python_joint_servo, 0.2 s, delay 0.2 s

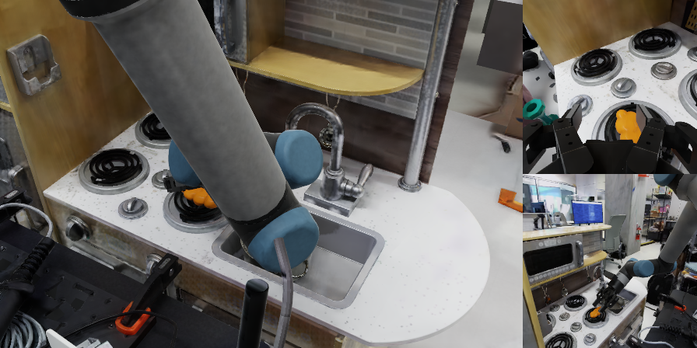R joints -210 -40 108 -133 -39 -107, 592 37 84, 15 81 -57, 93 -32 -20, 62. Camera 21 -460 701, 66 40 -63, 52 -85 0
arm.servo_j([-3.660, -0.706, 1.888, -2.317, -0.682, -1.865])
arm.gripper.move(0.062)

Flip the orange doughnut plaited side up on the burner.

arm.servo_j([-3.698, -0.624, 1.706, -1.907, -0.630, -2.280])
